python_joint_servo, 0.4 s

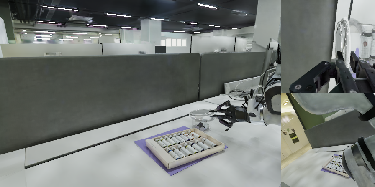R joints -34 46 -5 -122 127 106 102, 593 -251 102, 96 19 -20, -20 -3 -98, 13. Camera 145 492 404, 81 -54 -23, -56 -83 -2
arm.servo_j([-0.596, 0.807, -0.082, -2.126, 2.222, 1.858, 1.784])
arm.gripper.move(0.013)

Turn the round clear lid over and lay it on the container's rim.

arm.servo_j([-0.597, 0.825, -0.078, -2.113, 2.241, 1.846, 1.774])
arm.gripper.move(0.000)
